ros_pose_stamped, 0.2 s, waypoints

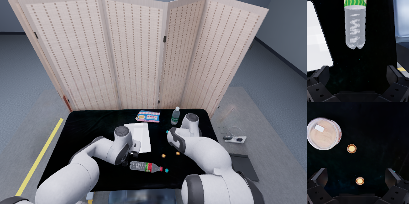R 454 -263 192, 2 0 -100, -100 2 -2, 85. L 334 104 205, 2 1 -100, -100 6 -2, 85. Camera -60 -49 1156, 69 1 -72, 5 -100 4
right_pose: {position: {x: 0.4542, y: -0.2628, z: 0.1921}, orientation: {x: -0.699, y: 0.715, z: -0.005, w: 0.007}}
right_gripper: {position: 0.0850}
left_pose: {position: {x: 0.3342, y: 0.1045, z: 0.2052}, orientation: {x: -0.685, y: 0.728, z: -0.005, w: 0.012}}
left_gripper: {position: 0.0849}

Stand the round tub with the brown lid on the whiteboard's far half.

right_pose: {position: {x: 0.4932, y: -0.2729, z: 0.1515}, orientation: {x: -0.703, y: 0.711, z: -0.001, w: -0.001}}
left_pose: {position: {x: 0.3356, y: 0.0621, z: 0.1679}, orientation: {x: -0.691, y: 0.723, z: -0.001, w: -0.001}}
